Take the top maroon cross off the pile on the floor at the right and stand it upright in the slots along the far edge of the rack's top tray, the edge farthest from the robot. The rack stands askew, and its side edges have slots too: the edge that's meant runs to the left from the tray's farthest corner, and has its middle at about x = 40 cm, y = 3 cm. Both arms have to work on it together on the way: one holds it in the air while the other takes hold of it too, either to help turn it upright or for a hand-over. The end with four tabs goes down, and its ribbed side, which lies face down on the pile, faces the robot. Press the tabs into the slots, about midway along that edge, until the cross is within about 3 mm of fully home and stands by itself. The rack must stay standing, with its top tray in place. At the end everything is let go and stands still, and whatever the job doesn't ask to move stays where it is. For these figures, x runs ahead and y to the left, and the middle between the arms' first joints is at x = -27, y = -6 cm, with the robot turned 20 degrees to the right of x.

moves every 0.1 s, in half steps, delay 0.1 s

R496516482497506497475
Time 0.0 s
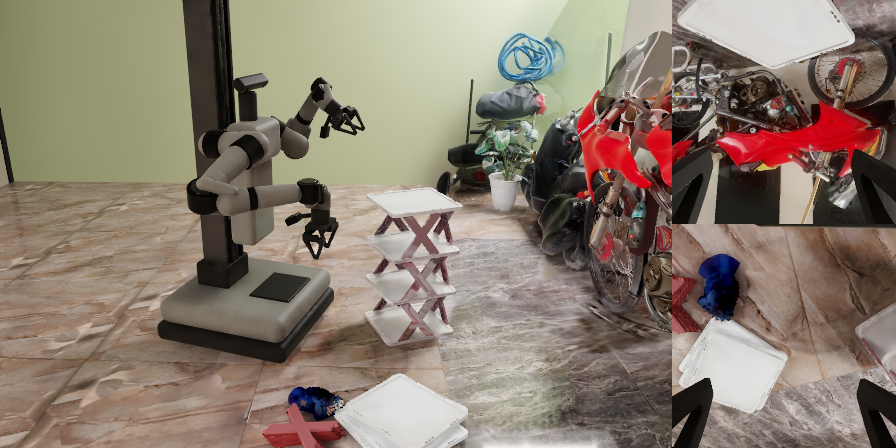C520 R486677662502600501533498594089e408620625 L519604765575561473534501594089e453628829

R497530463494512494475 L501496501
R486560435490524493486
R479578422490530490500e458448492
R469590412487530490500e482402484
R463590412486528494500
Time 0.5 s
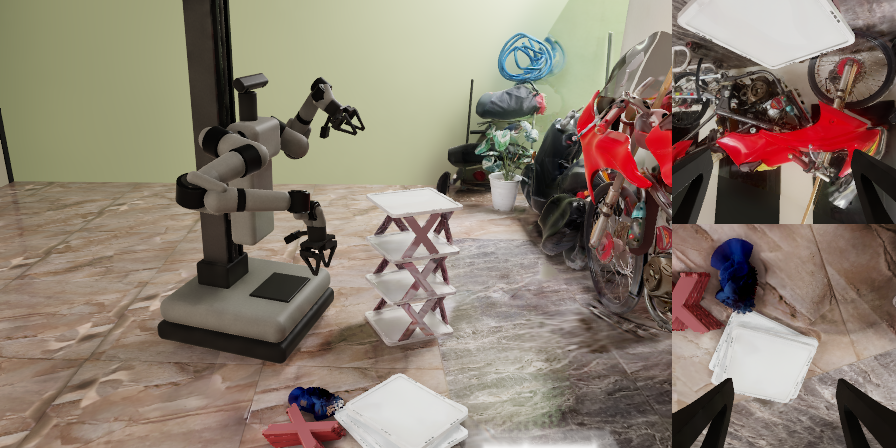C520 R486689648511599494552499586063e402615625 L519604765575561473534501594089e453628829

R466582407483526494500e523430494
R474582410487530490500e507490499
R469588412489530492500
R476584414487532490500
R480584418490532487500
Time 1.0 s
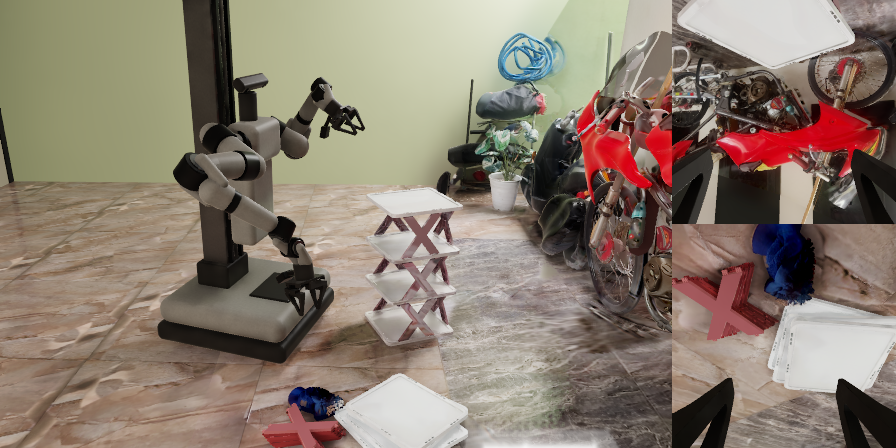C520 R478710624514596477572506570063e403606624 L519604765575561473534501594089e453628829

R481586419491532486500
R481584417490534487500
R483584424491534486500
R486590432493530487500
R498588431491528486500
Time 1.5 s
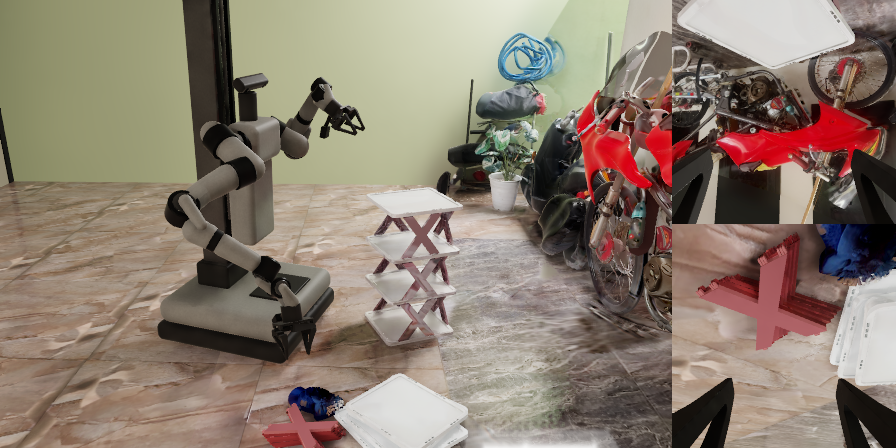C520 R470733602514592462588505547063e393633633 L519604765575561473534501594089e453628829

R510578453496520487500
R517570477499512490500
R521552493499504493500
R521536499500502494500
R518514501
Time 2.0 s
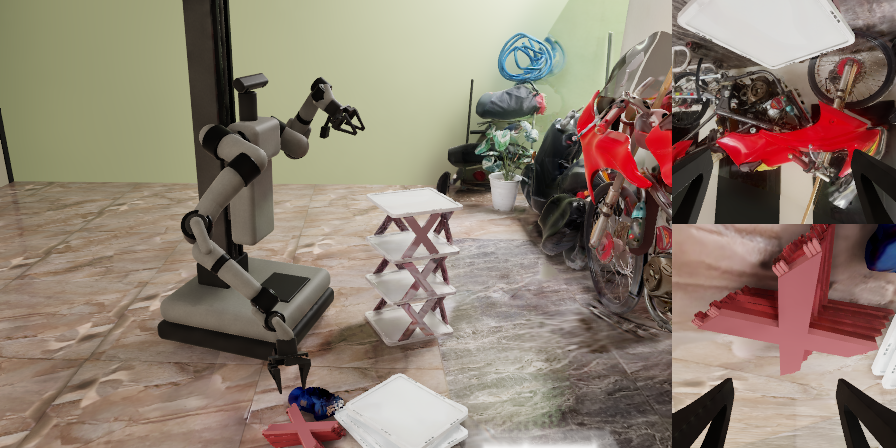C520 R468752592514589457593503535063e399649642 L519604765575561473534501594089e453628829

R517500500
R514496500
R514496503
R511498503
R510498504
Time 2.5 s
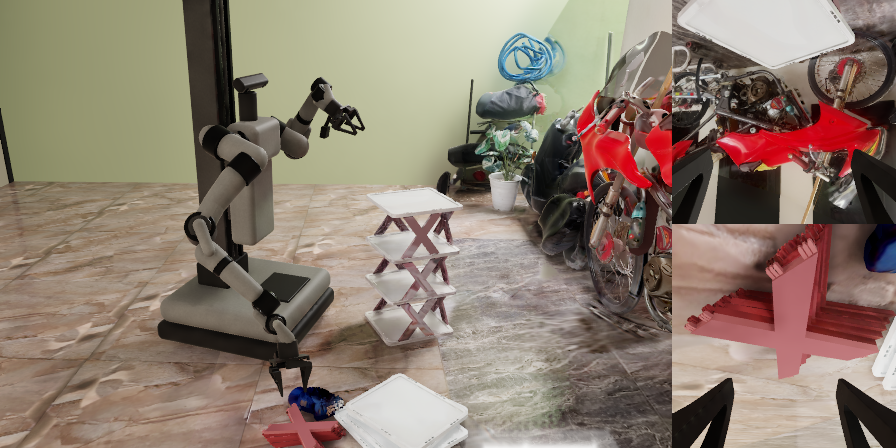C520 R469753592514589457594502535063e401650643 L519604765575561473533501594089e453628829

R508498503
R504498501
R504500501
hold
hold
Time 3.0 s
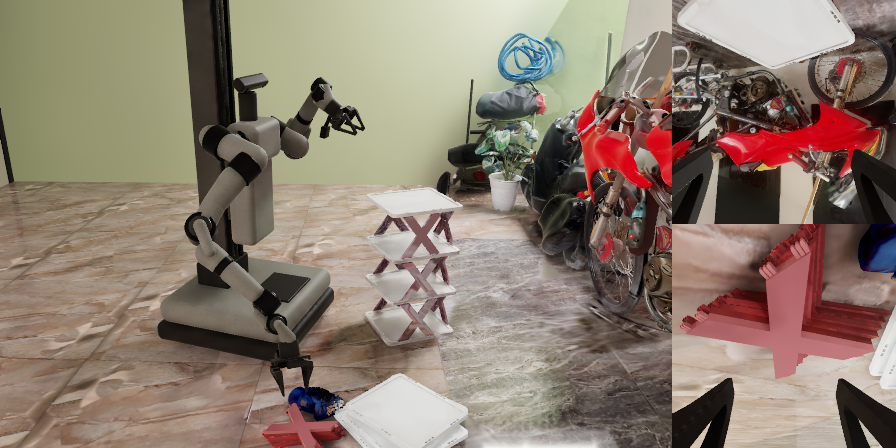C520 R470753592515589457594501535063e402651643 L519604765575561473533501594089e453628829

hold
hold
R499520499500500500493
R499538499500500500493
R499552504
R504556507
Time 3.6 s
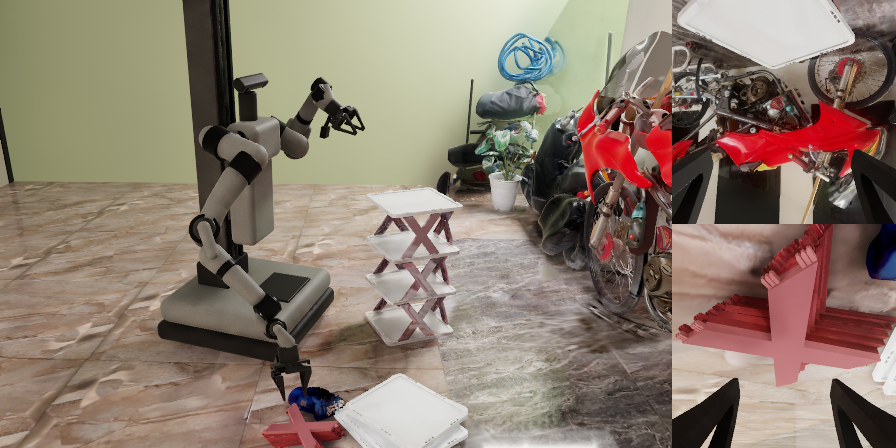C520 R469758592515589456594501535056e405653645 L519604765575561473533501594089e453628829

R508548506503500497500
R511538506
R511528503
R508522503
R507514501
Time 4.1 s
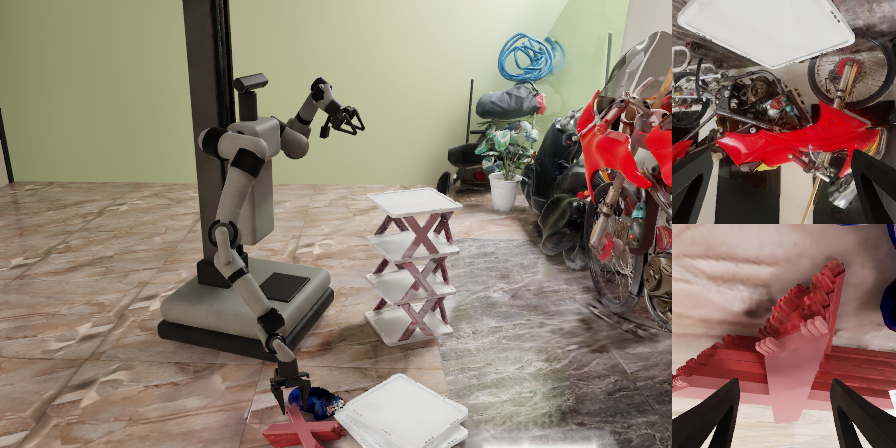C520 R469769593516589458593501536056e417657649 L519604765575561473533501594089e453628829

R507508499
R504500493
R503496494
R501498496
R499498496
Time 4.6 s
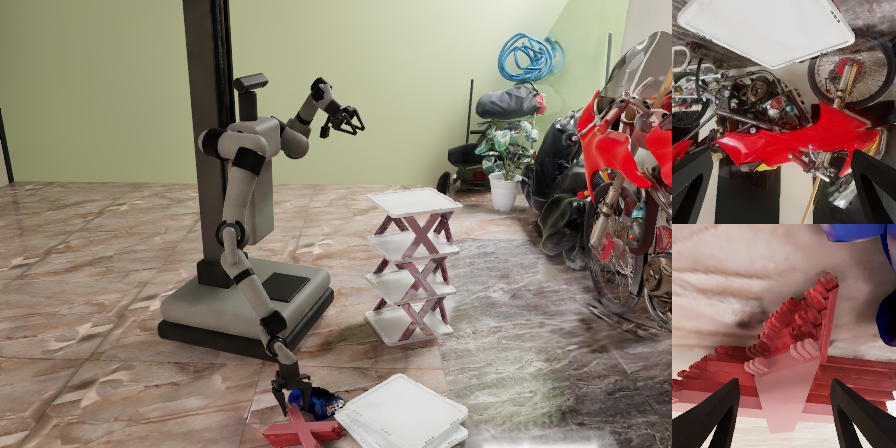C520 R470771594516589458593500536056e422658651 L519604765575561473533501594089e453628829

R496498496
R496498496
hold
hold
hold
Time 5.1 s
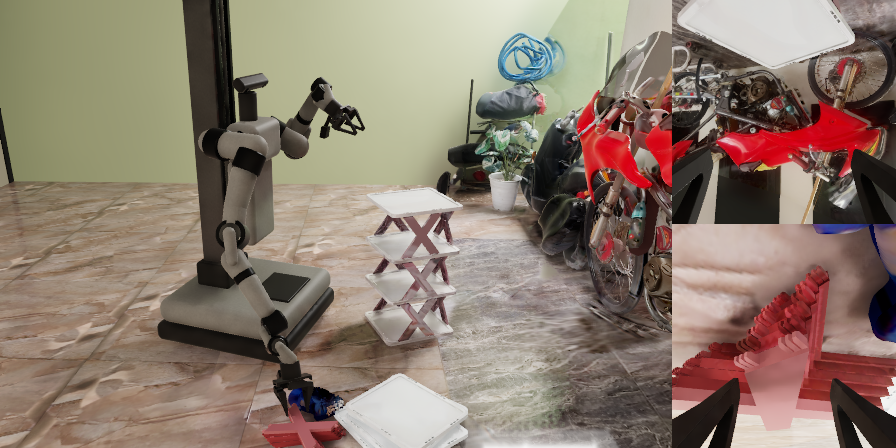C520 R471770593517589458593499536056e422658651 L519604765575561473533501594089e453628829

hold
R500502500500500500460
R500502500500500500460
R499500499500500500460
R500500500500500500472
R501500501500500500472
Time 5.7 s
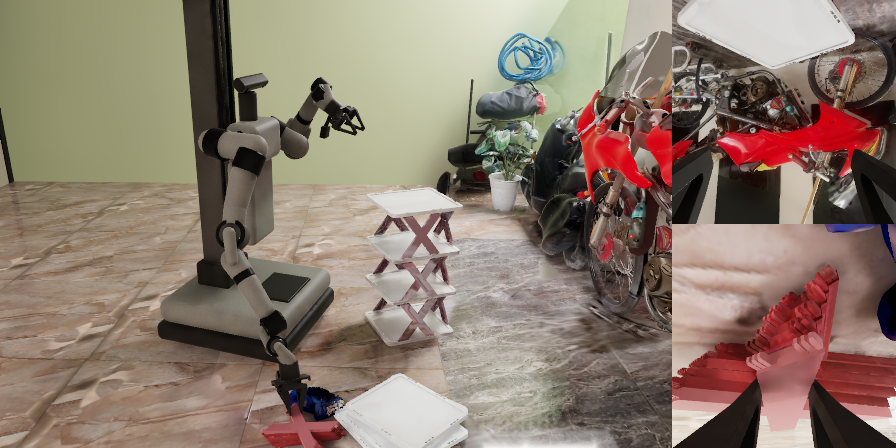C520 R470771593516589458594500535029e422658650 L519604765575561473533501594089e453628829

R503500500500500500472
R503494500
R500490500
R501476501
R487466499
R480454500
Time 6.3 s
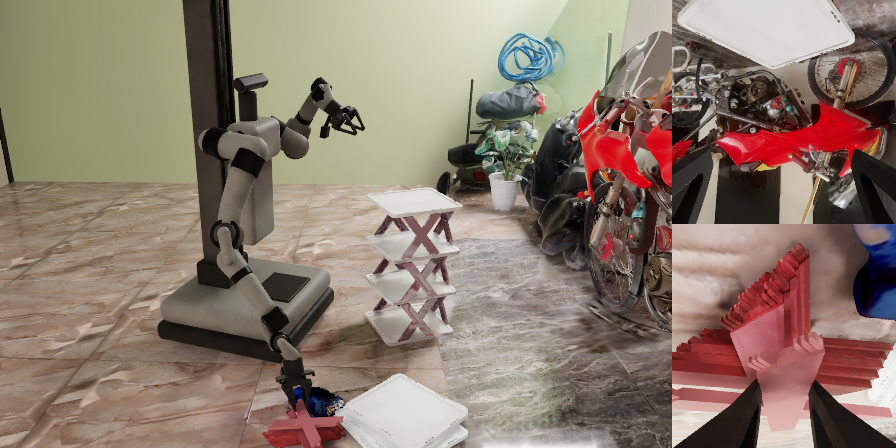C520 R473766593518589457594497535029e417657649 L519604765575561473533501594089e453628829

R480444500
R483466500
R484494501
R486506500
R490506504
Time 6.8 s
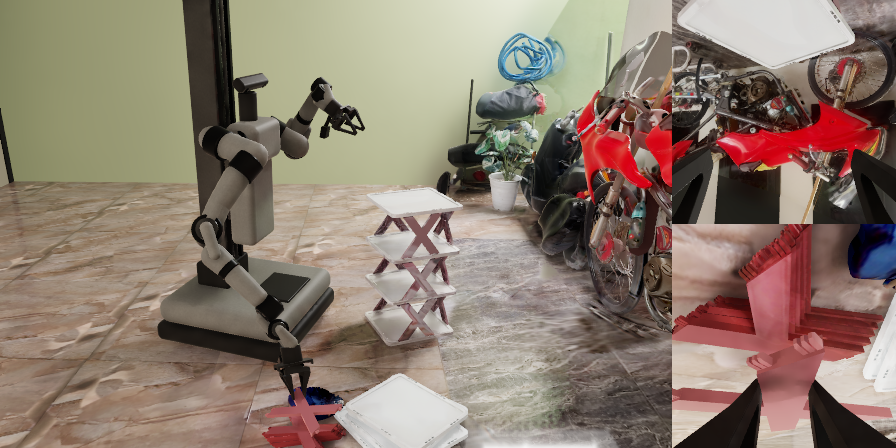C520 R472757593518589457593498536029e406653644 L519604765575561473533501594089e453628829

R493504501
R494504503
R496502501
R496502501
hold
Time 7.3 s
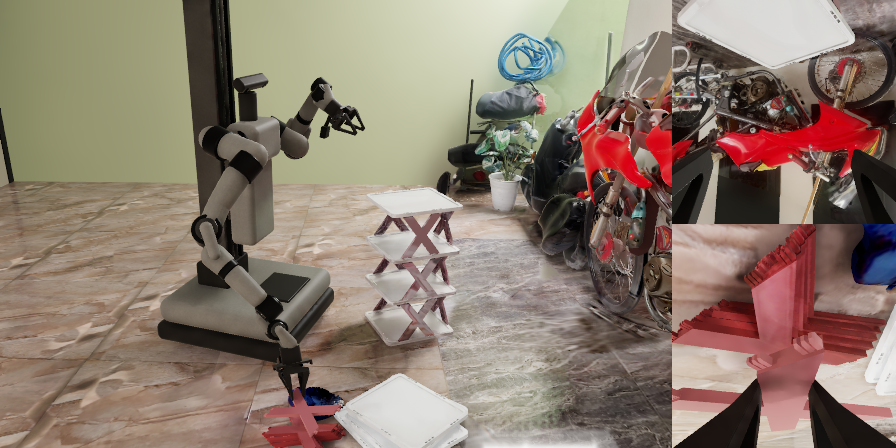C520 R471758593517589458593499536029e405652644 L519604765575561473533501594089e453628829

hold
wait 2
R506480517510496499490 L500498494492498508500
R510460533518492499490 L501494490483498514500
R516426547528486497490 L504490482472496526500
R516406555538484499490 L504490476463496534500e496474510
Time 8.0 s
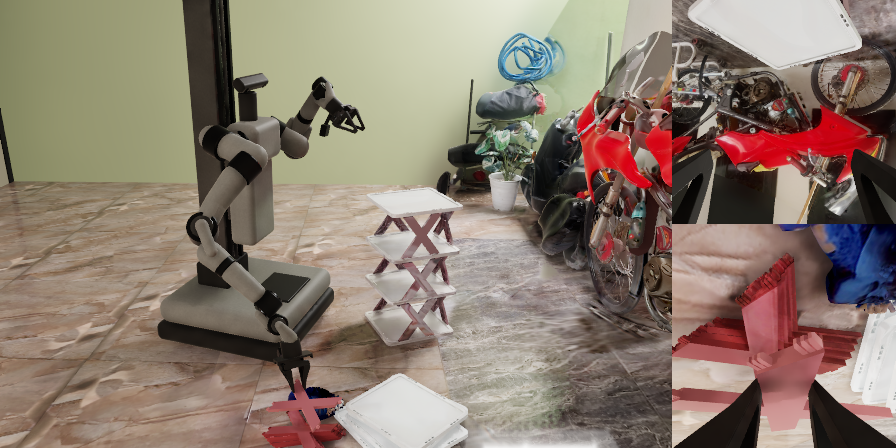C520 R472754601519593469592494538029e402649641 L519603764571563469531512594089e453626829

R518396561541482499490 L504490473462494538500e496472510
R517398562540482497490 L503492475462494541500
R516402569540482497490 L506494477465496541500
R514404574542480500490 L508490480466494542500
R518400572542480497490 L508490480468492544500
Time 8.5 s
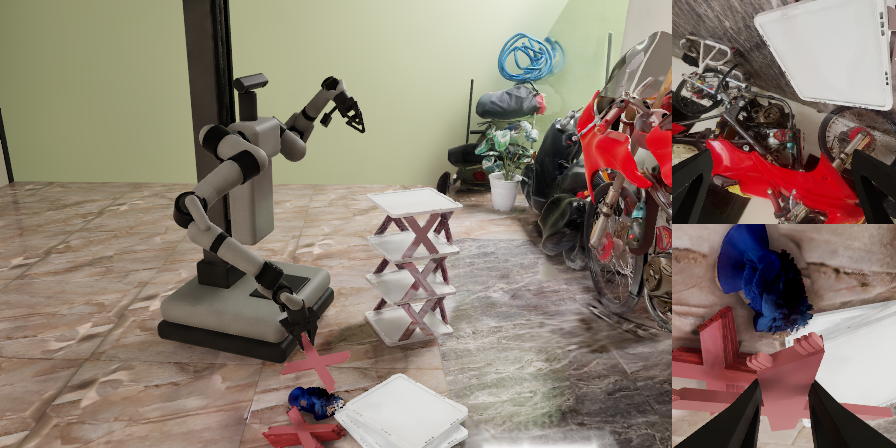C520 R477729619523597510586475545029e398631630 L520600758550570450515550585089e454622831

R527394566541482496490 L508492483469492545500
R528394571541482496490 L511496489470492547500
R527398569542484497490 L513498490472492545500
R521402569542484497490 L511498491476492547500
R527398569542484494490 L511500491477492548500
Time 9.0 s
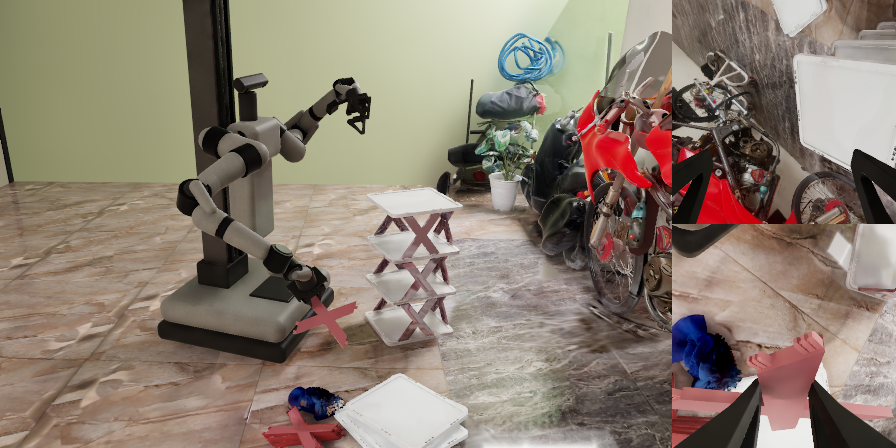C520 R482703638520584551578455544029e403621626 L523597754526570433484571568089e457619831

R531396573545484494490 L511502494479492550500
R530398572544484496490 L511504494480492551500
R531396573542484494490 L510506496482494552500
R533390575544484493490 L508508494485494552500
R530394572544484493490 L508510497487494552500
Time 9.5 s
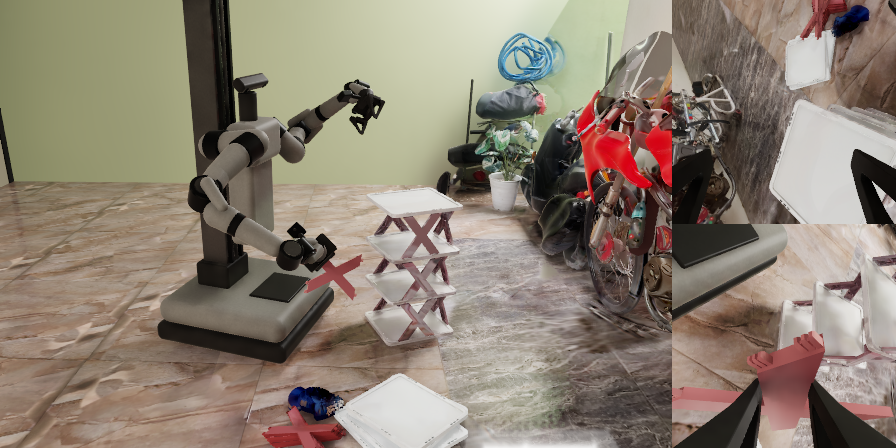C520 R488677658512556582571438532029e411619626 L525597751501562421448568552089e461617831

R530396572542482494490 L508510497487496552500
R530394575542482494490 L508510497487496552500
R528392576544482493490 L506512497489496554500
R526394576545482494490e531524511 L503512497489498554500
R523396582547480496490e531532514 L503514500492498554500
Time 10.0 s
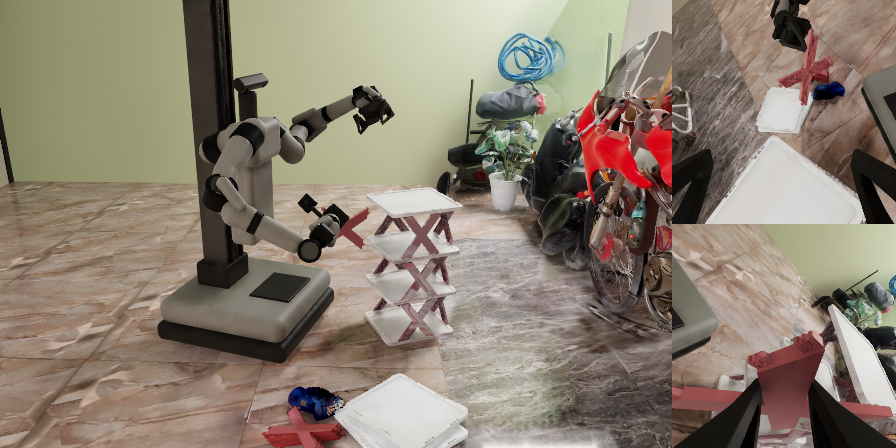C520 R494651676501519598565426514029e421619627 L527599750479547414419541542089e464615831

R523398582545482497490 L503514500493500555500
R521400581544482499490 L501510499493500555500
R523394579545482497490 L499512499494500554500
R521392581548480497490 L497510500494502554500
R521394581548480497490 L496510501494504554500
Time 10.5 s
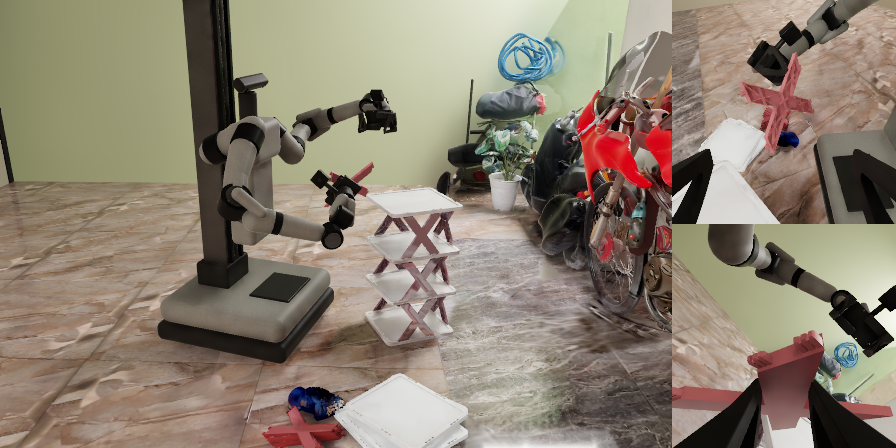C520 R500625695486480597562422493029e430627632 L527601750462527412408501540089e467613830

R521392581548480497490 L496510501496504555500
R518406569540484497490 L496506501496504547500
R514420559534484497490 L496506501497502540500
R511444542524488499490e537528540 L496504501497502528500
R509458531518492501490e527522532 L499504501497502520500
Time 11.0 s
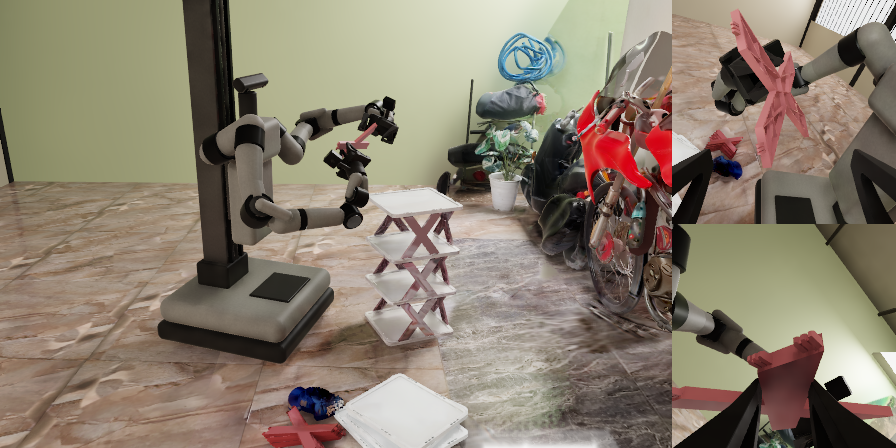C520 R504603711472449581561425474029e443636642 L526603750453507412416466542089e470612829

R504480516508496503490 L500502503499502510500
R503494506
R501500504
hold
hold
hold
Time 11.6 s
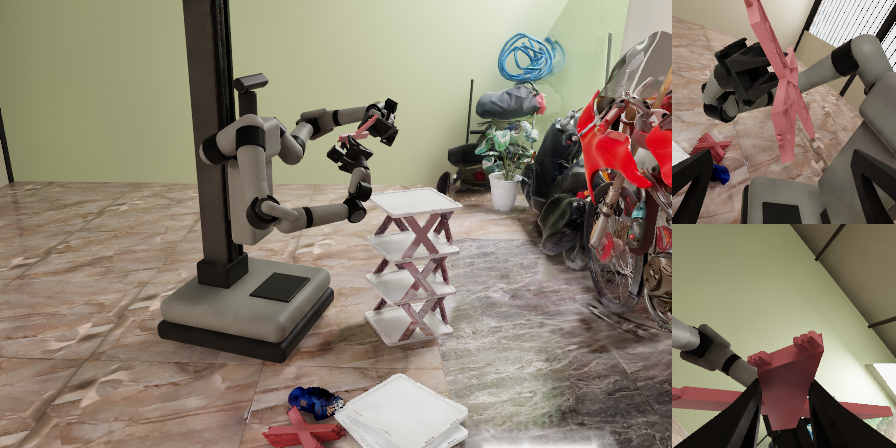C520 R505599714470444578562427472029e446638646 L526603750452503412418462543089e470611829

hold
hold
hold
hold
L493498487501500513460
L486498472503502523460
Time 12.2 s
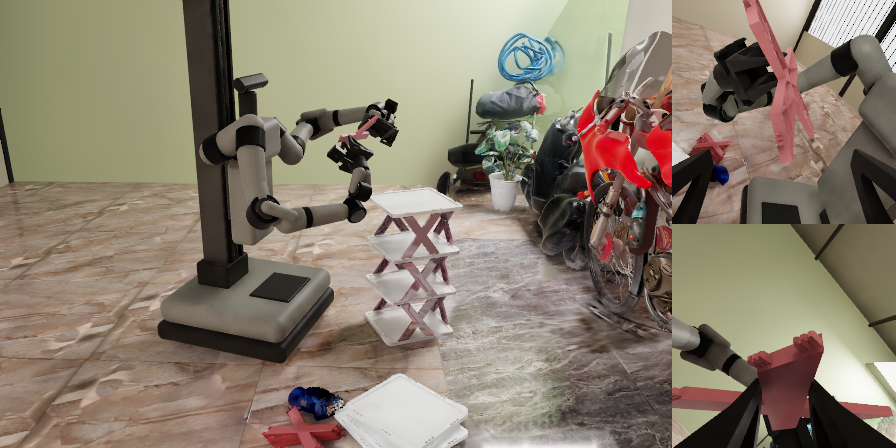C520 R506599714471444578563428472029e446638646 L525603750452502412419460544082e470611829

L480498458503502531464
L474498449506504537485
L473498448507504538500
L473498448507506535500
L477498460506504520500
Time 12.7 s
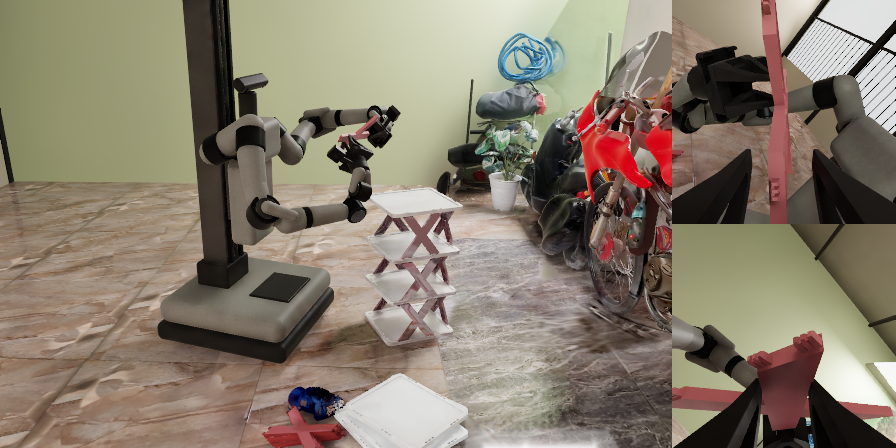C520 R506599714471444578563428472029e446638646 L520601740451489414437436544039e473609828

L486500472
L493500487501500499461
L496500493500500497461
L496500496500500497475
L496500496500500497492
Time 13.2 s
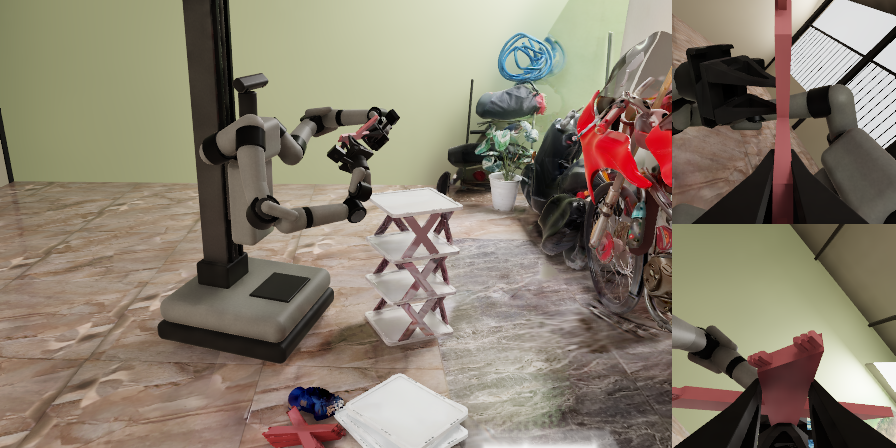C520 R506599714471444578563428472029e446638646 L518601736450487414442431544008e474608827

L496500496501500499492e500492506
L497500494501500499492e500490506
L496494496
L496496496
hold
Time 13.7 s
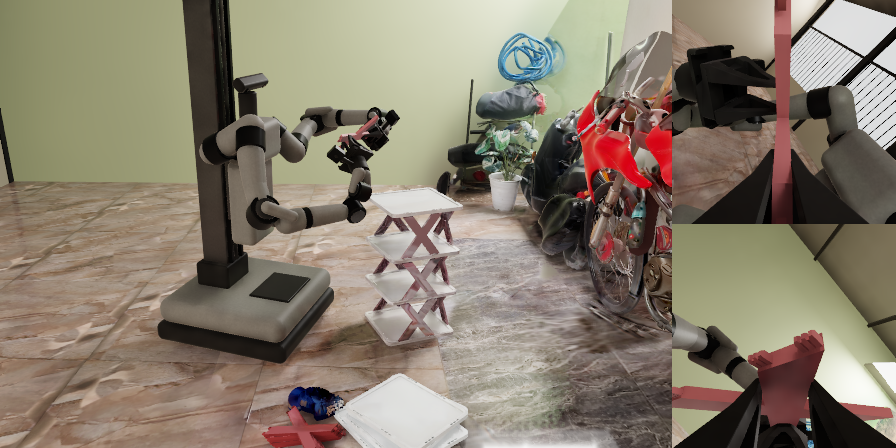C520 R505599714471444577563428471029e446639646 L518602736451487414442431544008e474607828

hold
hold
hold
hold
hold
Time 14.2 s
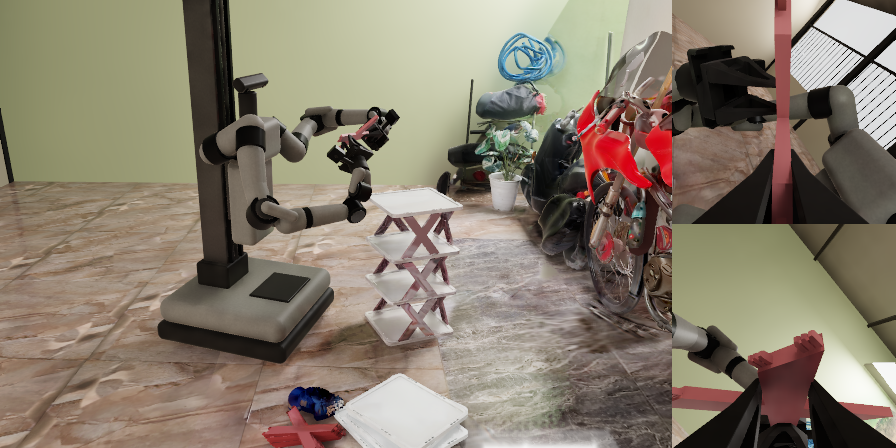C520 R506599714471444577563428471029e446639646 L518601736451487414442431543008e474607828

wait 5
R500502500500500500528
R500502500500500500528
R500500500500500500524
R500500500500500500506 L506500503
L506498503
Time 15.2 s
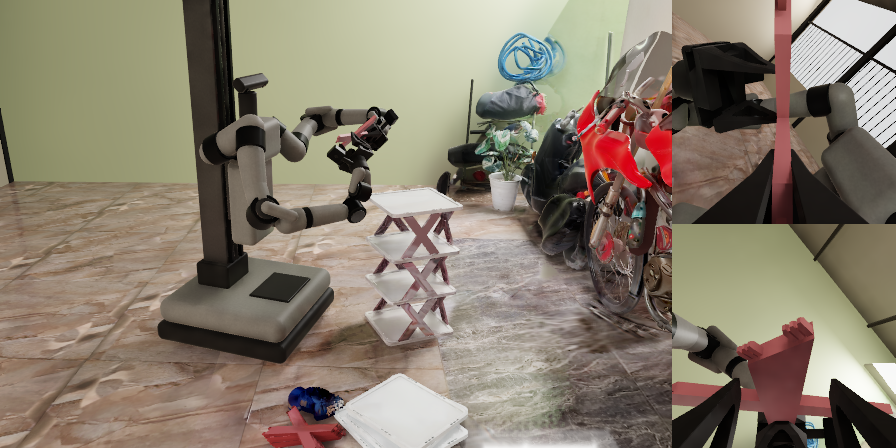C520 R506599714471444577563428471055e446639646 L517602735450488414442431544008e475607828

L504498501
hold
R508514480
R515528462497502500500
R534534446486518506500
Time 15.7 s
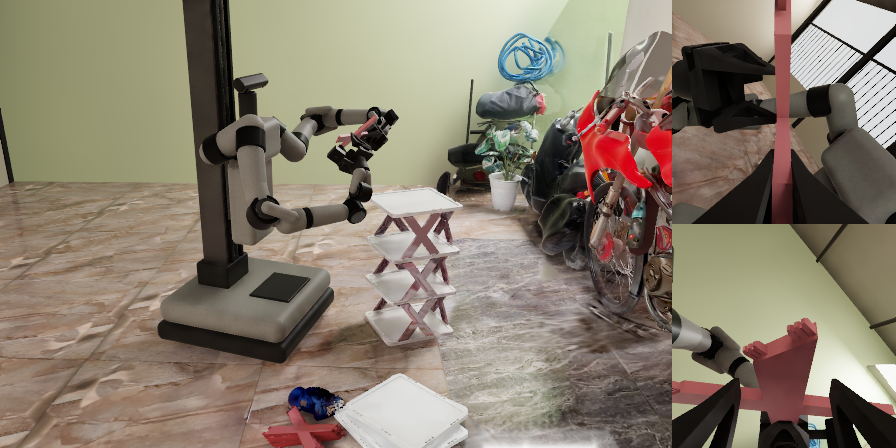C520 R506600712470445578563427472055e445638645 L517602735450488414442431544008e475607828

R542532441475530511500
R547532439466536514500 L521504507507496493492
R545524443465534513500 L541510513514492486492
R542522446465534513500 L567514521527488476492
R542522443465536513500 L582520525535486470492
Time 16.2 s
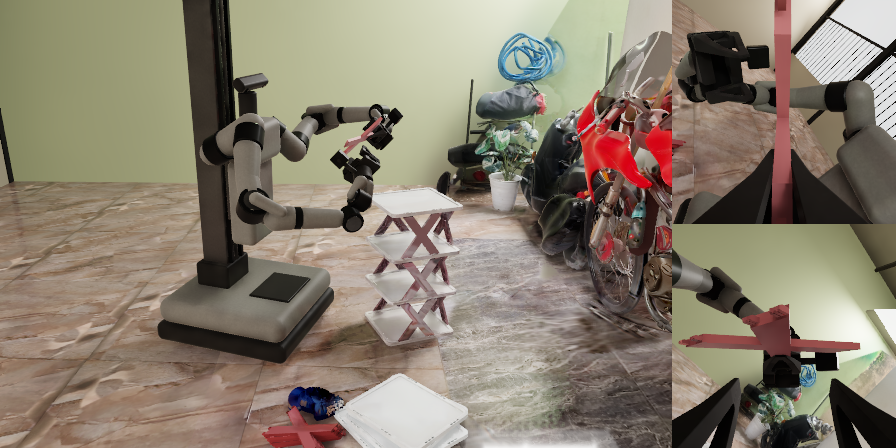C520 R516608700495462592563427473055e439629636 L524604737454499411434433535008e476604827

R542522443465536513500 L591518528537484469492
R541520445465534513500 L589518527537486469492
R540516446465534510500 L591520525537486469492
R538516445465534510500 L591518525537486469492
R532514450470530510500 L592520527538484467492
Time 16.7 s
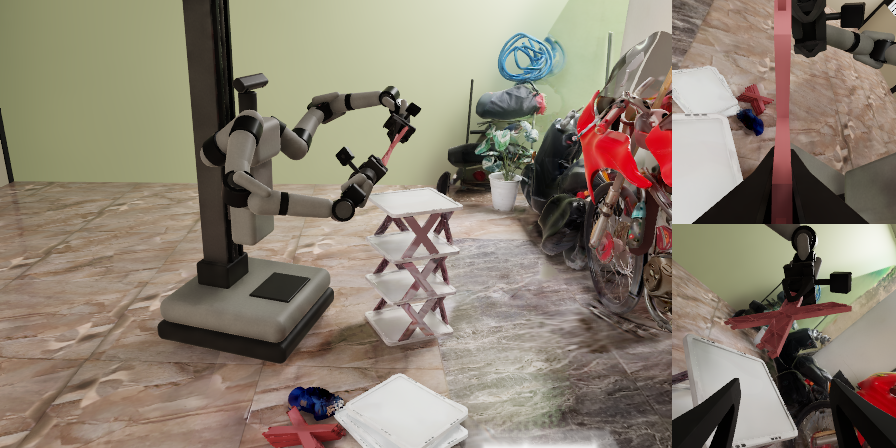C520 R527615687527493596564427476055e432615629 L548609745473539412414449503008e483593822

R527510459476524507500 L595522527540482466492
R520504472482518504500 L595522527538482467492e523452466
R514502477486512503500 L595522527540484469492e524454465
R507498487493506501500e492496497 L596520528540484469492
R503498492 L599518525540484466492
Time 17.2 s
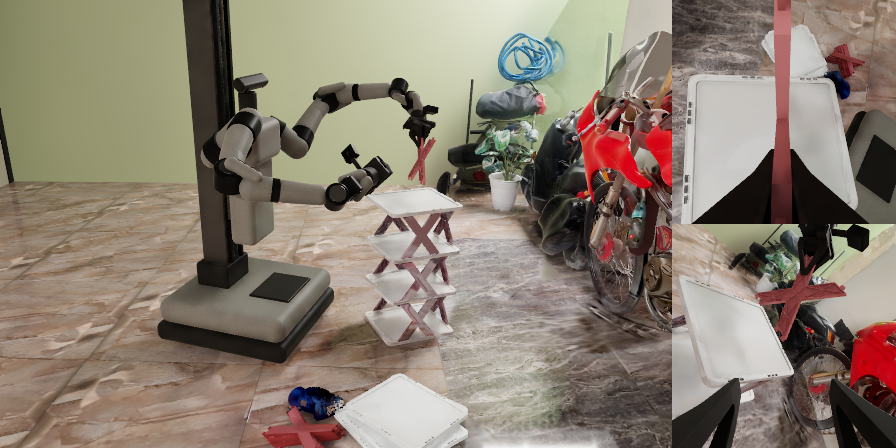C520 R532618680542511590565427478055e428607626 L573615753503570429405479476008e489584814

R500498497 L582540522528488477492
R499504496 L568560523517494491492
R499502496 L548560520508496500492
L530548510
L511524497
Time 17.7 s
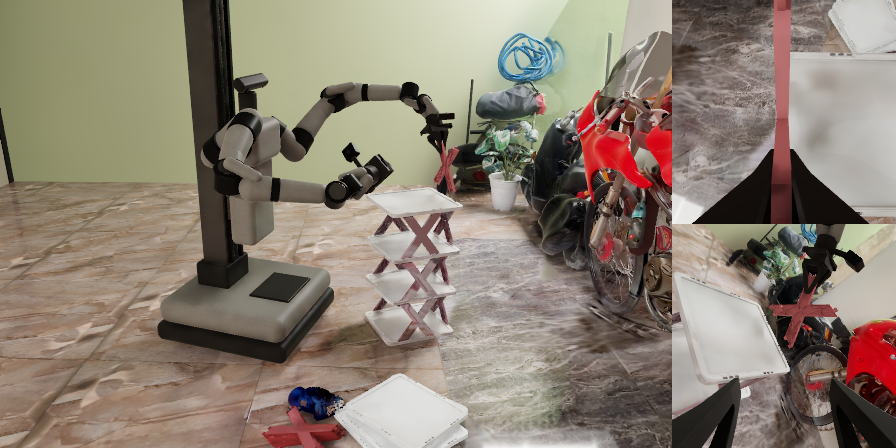C520 R533617679543511590564426478055e427607626 L592623759520580443406499466008e495582806

L501510496
L497506497
L497506497
L497506497
L497506497
L497506497
hold
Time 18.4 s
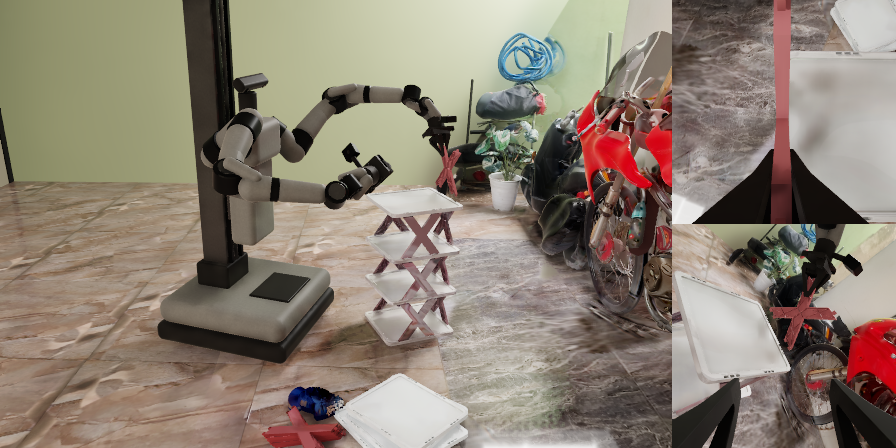C520 R533617679543511590564426478055e427607626 L593625759520580443406499466008e496583804

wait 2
L499512499497502497492
L497522500
L499526504
L500518503
L501512499
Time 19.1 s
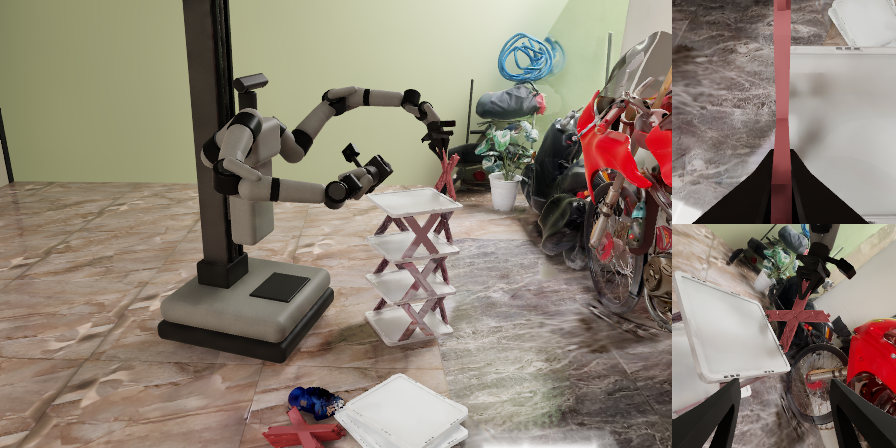C520 R533617679543511590564426478055e427607626 L593629759519579442406499467008e496585805

L501512499
L499514499
L499516501
L497518500
L497518500
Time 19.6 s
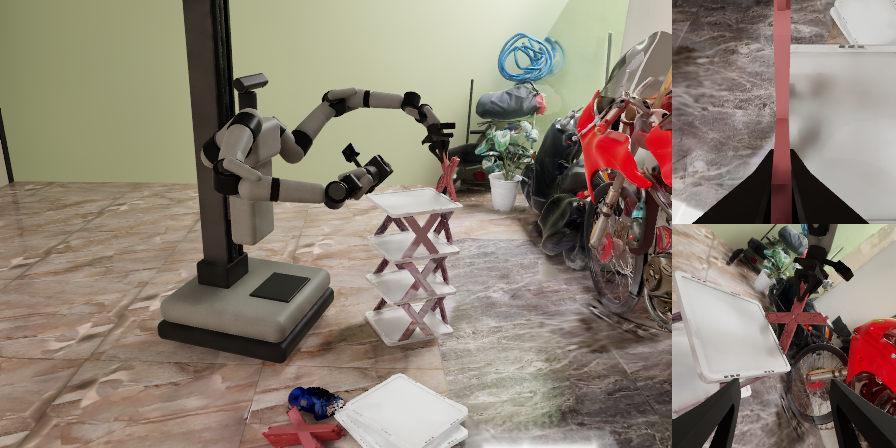C520 R533617679543511590564426478055e427607626 L593631759520579442406500467008e496585806

L496520501e497494503
L497520500e497492503
L497514500
L496510499
L496510499
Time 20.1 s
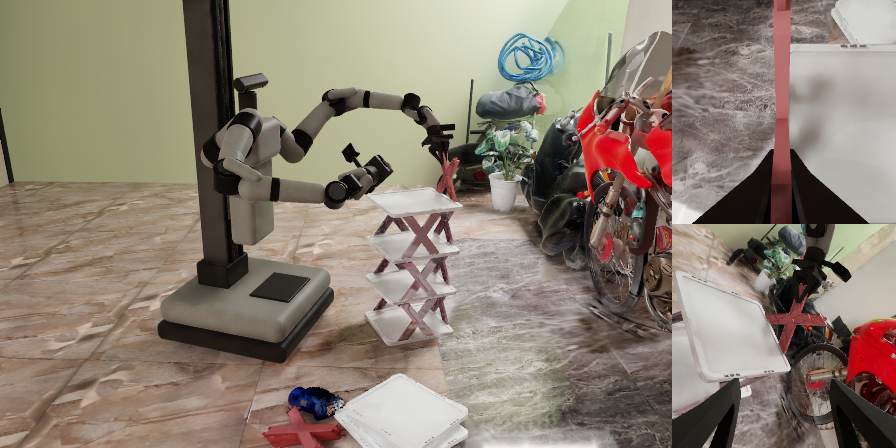C520 R533617679543511590564426478055e427607626 L593632759521578441406500467008e496585806

L496510499
L497510500
L497510500
L497510500
L497510500
L497508500
L497510500
L497508500
L497508500
L497508500
L497508500500500500540
L497508500500500500540
L499504501499500501534
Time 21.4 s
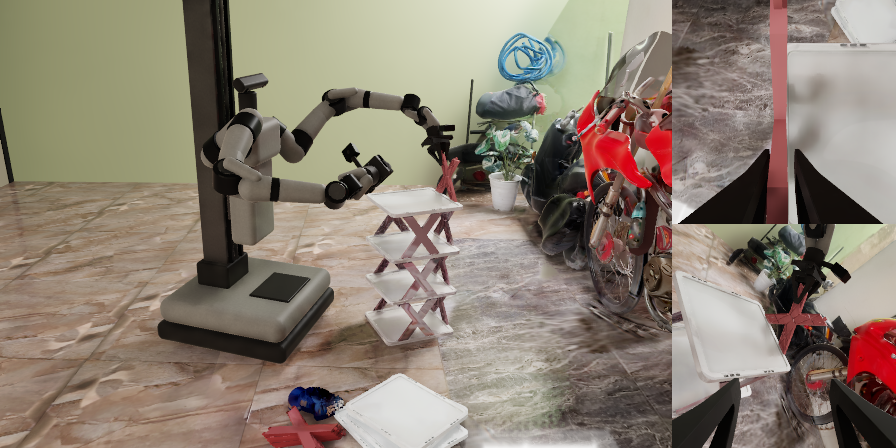C520 R533617679543511590564426478055e427607626 L592634759520579442405500468026e496585806

L504492504499498499514
L504490501
L503492500
L503492500
L501496501
L497482511
L493468521
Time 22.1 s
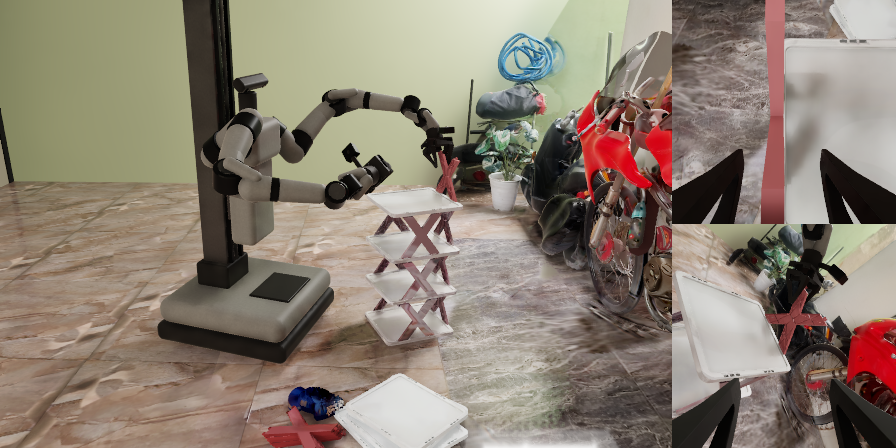C520 R533617679543511590564426478055e427607626 L592634759520579442406499467049e496585807

L487440535
L480428545
L482434544
L486444537
L487464524
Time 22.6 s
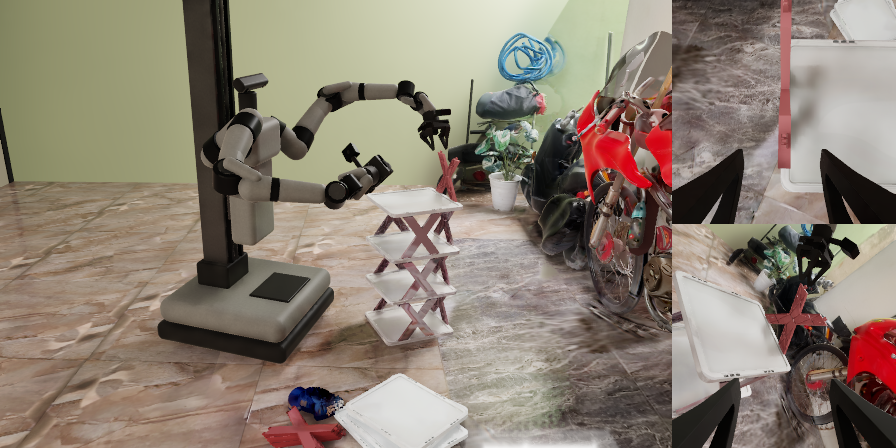C520 R533617679543511590564426478055e427607626 L590620769521578441406501466049e491582811

L490474518
L493488510
L496498504
L497504503
L496504501
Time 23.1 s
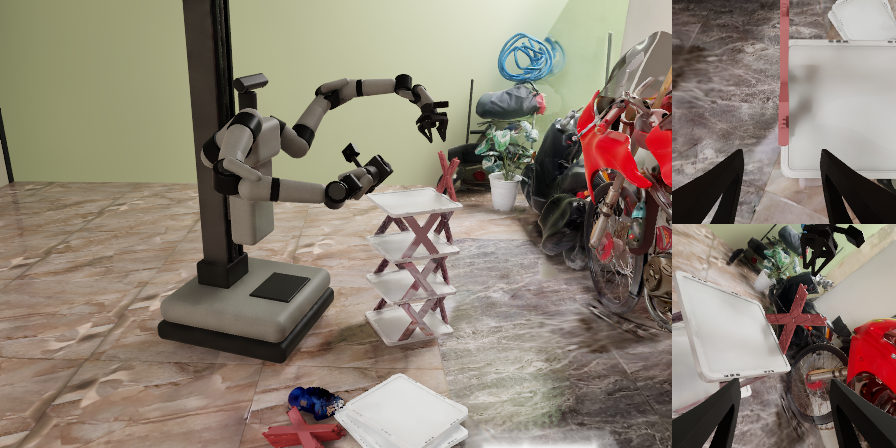C520 R533617679543511590564426478055e427607626 L589615772521578441406501466049e490580812

L497504500
L497502500
hold
hold
hold
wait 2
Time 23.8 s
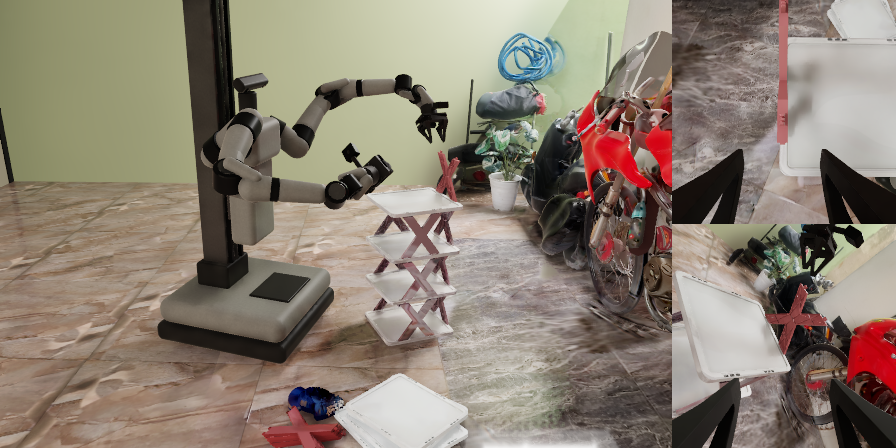C520 R533617679543511590564426478055e427607626 L589615772521578441406500466049e490580812

hold
hold
hold
hold
hold
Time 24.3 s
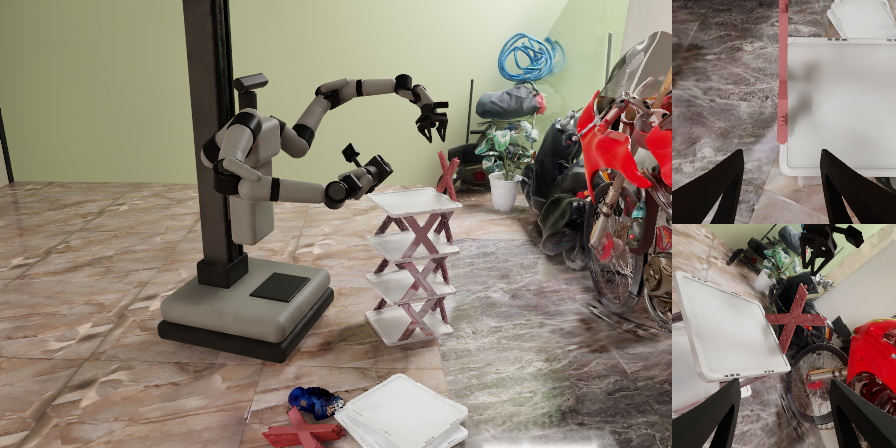C520 R533617679543511590564426478055e427607626 L589615772521578441406500466049e490580812

hold
hold
hold
hold
